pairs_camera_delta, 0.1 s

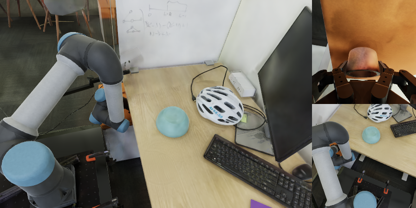R -142 27 1210, 54 27 80, -51 -65 56, 59. Camera 740, 8 -68 -73

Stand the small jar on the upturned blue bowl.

position x=+1 y=-5 z=-2 rotation rx=+0.3 ry=+0.1 rz=-0.2 grip=-40
